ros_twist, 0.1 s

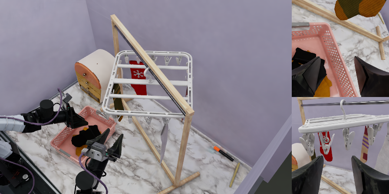R 277 -158 469, 86 29 42, 32 -95 0, 50. L 347 156 188, 88 -40 -24, -22 -81 54, 62. Camera -86 -638 1371, 48 43 -76, 67 -74 0

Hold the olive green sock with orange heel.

right_twist: {linear: {x: 0.000, y: 0.000, z: 0.000}, angular: {x: 0.00, y: 0.00, z: 0.00}}
right_gripper: {position: 0.050}
left_twist: {linear: {x: 0.029, y: -0.053, z: 0.069}, angular: {x: 0.27, y: -0.63, z: 0.10}}
left_gripper: {position: 0.063}
